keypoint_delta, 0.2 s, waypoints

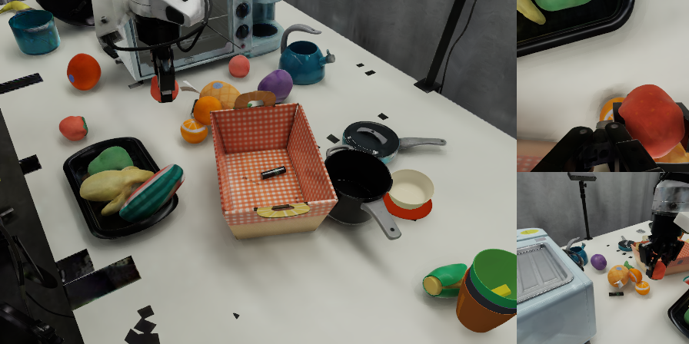R -179 457 702, -9 99 7, -30 -9 95, 43. Camera 585, 0 69 72, 100 0 0

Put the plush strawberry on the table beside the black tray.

R475525508488497537514505461
